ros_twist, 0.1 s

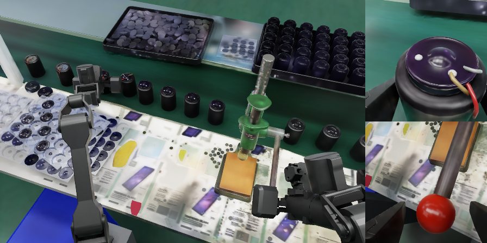R 162 -133 253, 38 48 -79, 36 -86 -35, 56. L 591 582 40, 86 29 -43, 32 -95 -1, 60. Camera -188 -36 891, 61 21 -77, 32 -95 0

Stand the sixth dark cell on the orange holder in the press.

right_twist: {linear: {x: 0.000, y: 0.000, z: 0.000}, angular: {x: 0.00, y: 0.00, z: 0.00}}
right_gripper: {position: 0.056}
left_twist: {linear: {x: -0.031, y: -0.014, z: 0.159}, angular: {x: 0.00, y: 0.00, z: 0.00}}
left_gripper: {position: 0.045}
